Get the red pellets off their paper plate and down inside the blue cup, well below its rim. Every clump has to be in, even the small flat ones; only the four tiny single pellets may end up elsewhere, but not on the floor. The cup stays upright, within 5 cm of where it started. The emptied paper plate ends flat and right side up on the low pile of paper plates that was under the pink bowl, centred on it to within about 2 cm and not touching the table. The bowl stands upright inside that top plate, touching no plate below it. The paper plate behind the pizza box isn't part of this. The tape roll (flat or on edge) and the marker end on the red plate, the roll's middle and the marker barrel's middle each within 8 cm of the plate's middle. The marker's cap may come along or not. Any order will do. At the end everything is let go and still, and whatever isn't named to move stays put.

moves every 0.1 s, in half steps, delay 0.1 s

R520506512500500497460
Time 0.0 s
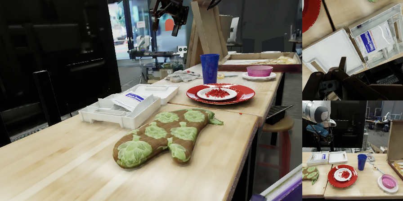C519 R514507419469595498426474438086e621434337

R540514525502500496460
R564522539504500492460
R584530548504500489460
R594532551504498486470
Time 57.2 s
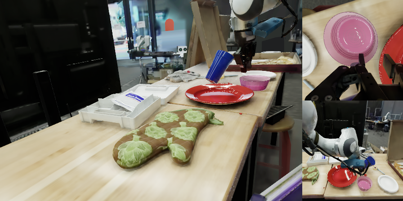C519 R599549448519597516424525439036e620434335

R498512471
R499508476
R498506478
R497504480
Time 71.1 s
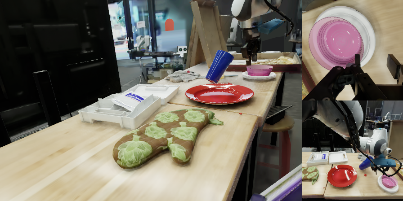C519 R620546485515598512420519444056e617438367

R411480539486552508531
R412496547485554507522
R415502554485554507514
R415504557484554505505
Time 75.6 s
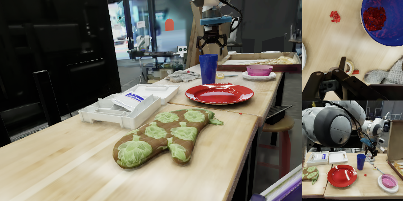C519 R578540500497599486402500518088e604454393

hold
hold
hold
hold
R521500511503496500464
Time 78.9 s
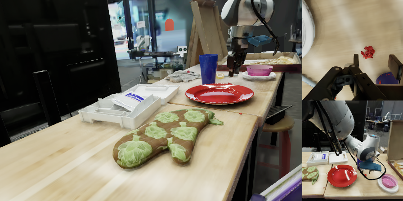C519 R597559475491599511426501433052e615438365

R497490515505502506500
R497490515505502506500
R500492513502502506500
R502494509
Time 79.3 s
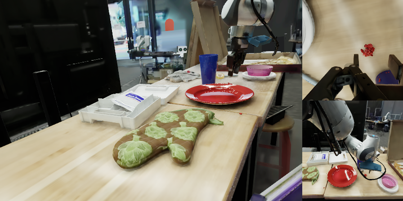C519 R596558475489599513426500433052e615437365

R503496508
R502498506
R499498506
R499498506
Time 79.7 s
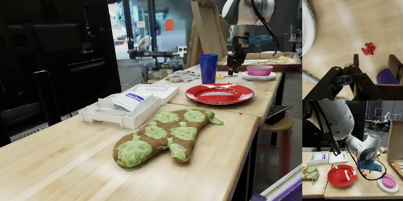C519 R597558476488598513425500433052e616437364

R498500504
hold
hold
hold
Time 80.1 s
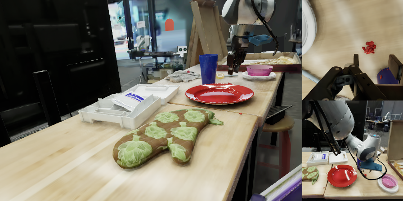C519 R597558476488598513425500433052e615438365

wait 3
R497522502
R498536504
R498536504
R497538510
R497536512
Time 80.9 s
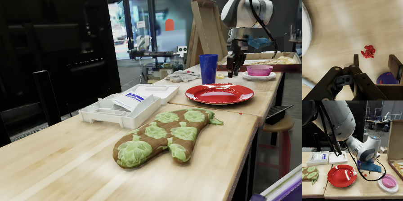C519 R596562476488599511425498433052e615438367

R496532514
R497528512
R497524512
R497520512
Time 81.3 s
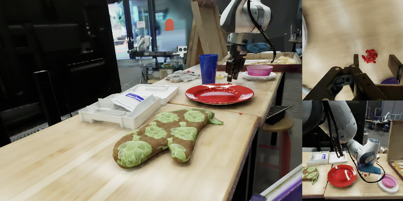C519 R596567476488599511425498433052e614440371

R496518511
R497518510
R497518510
R497514510
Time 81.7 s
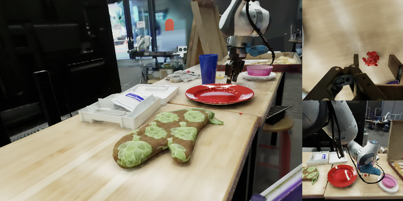C519 R595569477488599511425498433052e614440373

R499508508
R499504508506500498460
R499500508506500498460
R501500507504500499460
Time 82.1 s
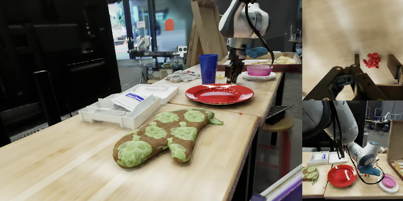C519 R595570477488599511425498433040e613441374

R499500506504500499460
R500500503504500499469
R500502500502500499477
R499502498502500499477
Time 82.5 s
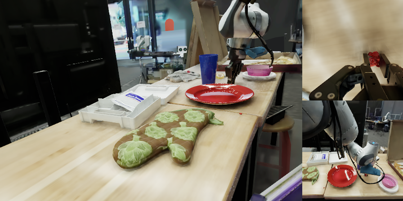C519 R595570478488598513425499433023e613441374

R499502496502500499477
R500502497
R501502494
R502502493
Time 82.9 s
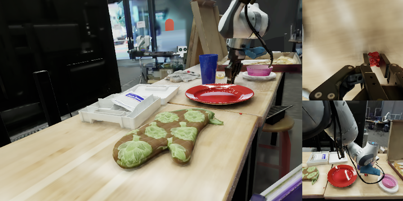C519 R595570479488598513426500433023e613441374

R502502493
R502502493
R502502493
R502502493
R502502493
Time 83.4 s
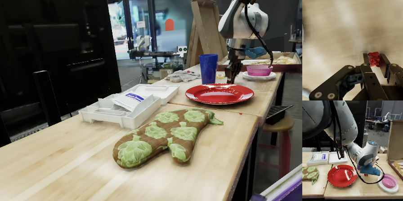C519 R595570479488598514426500433023e613441374

R502502493
R502502493
R503502495
R503502495
R503502495
R503502498
R503502498
R505478496
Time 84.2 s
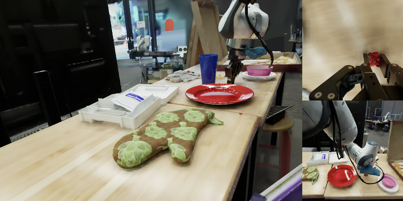C519 R595570478488598514426501433023e613441373

R506454495
R508412494
R505374496
R500342500498496501490
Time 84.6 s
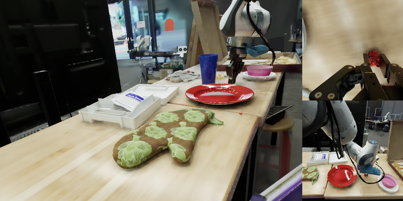C519 R596565476490599512425500433023e614439369

R494324505499492498490
R486318511496486495490
R478318515495480494490
R457334523493474491490
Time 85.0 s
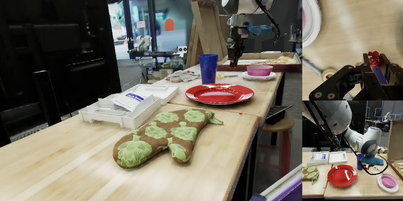C519 R596542475491599510430501429023e616436359

R438350531491468489490
R419390539491468489490
R403426546491468489490
R413460548492472493490
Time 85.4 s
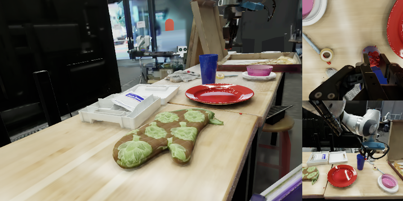C519 R587524476496600505439502421023e615436358

R411484552492474493490
R411496552492476493490
R428496547493480495490
R440508540495482497490
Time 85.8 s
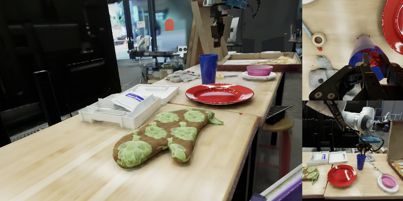C519 R575525479500600502447501415023e612438364

R454518536496486498490
R469512529497490500490
R478514527498492501490
R481512525500494503490
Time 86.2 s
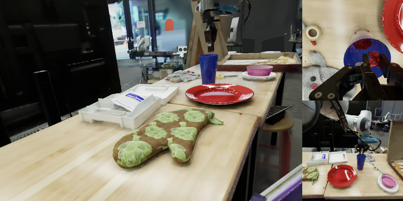C519 R572530481502600499450500413023e609440369

R484512525501494504490
R484510525502494503490
R484508525504494505490
R484508525504494505490
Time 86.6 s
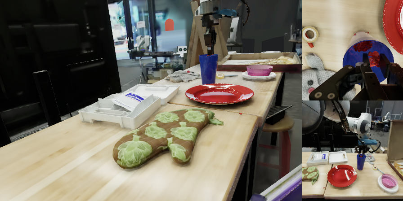C519 R572534481502600498450499413023e608440371

R485508522504494505490
R486510521504494505490
R485510520504494505490
R486506518504494505490
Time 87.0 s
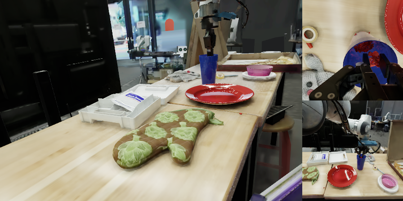C519 R571536481502600498450499413023e608441372

R486500518504494505490
R486494518505494503490
R486490518507494505490
R486490518507494505490
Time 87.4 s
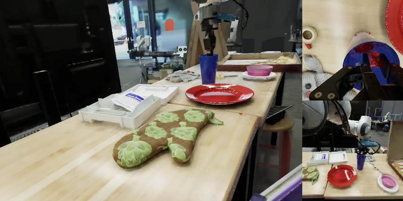C519 R571537482502600498450499413023e608441373

R485490517504494505490
R487490513504494505490
R490492510
R495492509
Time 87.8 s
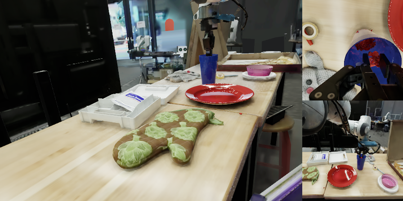C519 R570537483502600500452501412023e608441373

R498494507
R498496504
hold
hold
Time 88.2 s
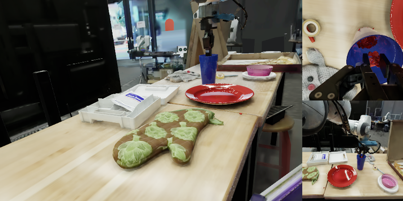C519 R570536484501600501453501412023e608441373

R496500498
hold
hold
hold
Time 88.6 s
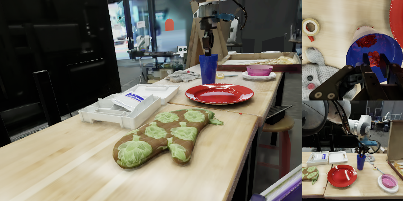C519 R570536484500600501453501412023e608441373

hold
R502502499497500500519
R502502499497500500519
R502502499499500498519
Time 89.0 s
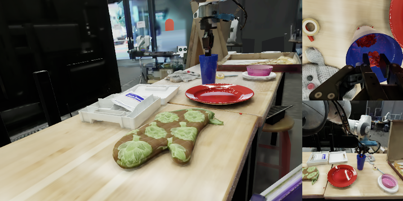C519 R569536484500600500453500412030e608441373

R502500499499500498512
hold
hold
hold
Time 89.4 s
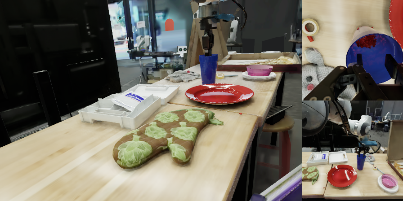C519 R570536484500600500453500412042e608441373

hold
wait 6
R500478500
R500456500
R504430505
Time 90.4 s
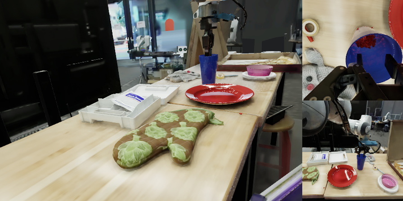C519 R569534484500600499453499412042e608441373

R509410508502496499500
R528426529502488499528
R548450548500478500528
R557476557500478500525
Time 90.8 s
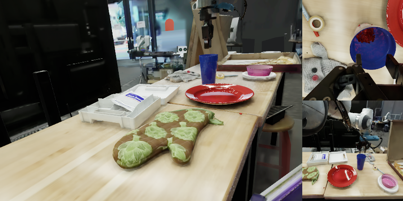C519 R571523486500600500457500410053e608442374

R564500569500476500516
R562516579500474500508
R559520581500470500500
R558526584498470501500
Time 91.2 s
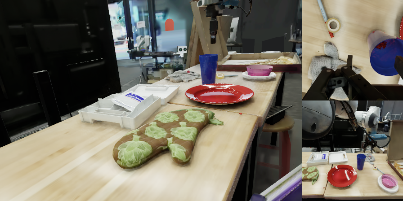C519 R581524496500600500469500405070e609444380

R557528585498470501500
R556528583498470501500
R547544575498474501500
R540558567498478501500
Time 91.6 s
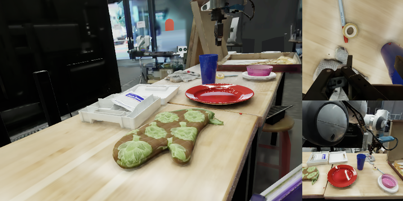C519 R591529507501600499484499401070e610450389

R529558553498482501500
R517570540501488502500
R509578531502492503500
R504570525505494503500
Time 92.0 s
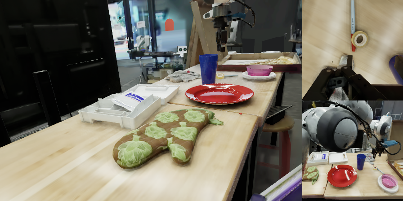C519 R594538511502600497490497401070e610455395

R502568519505496503500
R501562512505498503500
R501556507
R501550504
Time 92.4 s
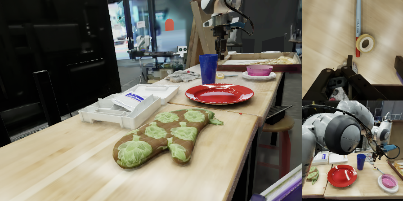C519 R594548513502600497492497400070e610458398

R501542502
R501528502
R501522502
R501520502
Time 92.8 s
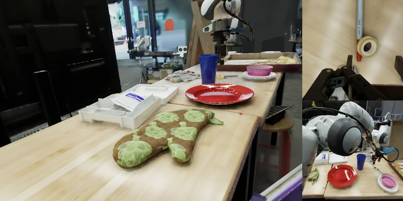C519 R594553514502600497492497400070e610459400

R501522502
R502524499
R502526499
R503524500
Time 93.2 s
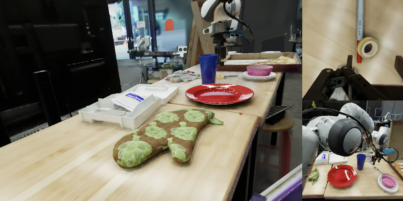C519 R594555513502600497492497400070e610460400

R501516502
R501510502
R501506502
R501506502
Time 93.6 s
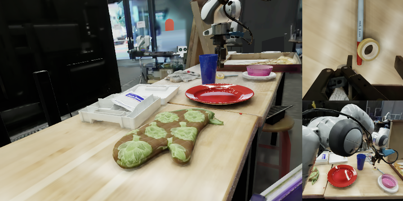C519 R594557513502600497492497400070e610460400

R501506502
R502504499
R502500496
R501496494
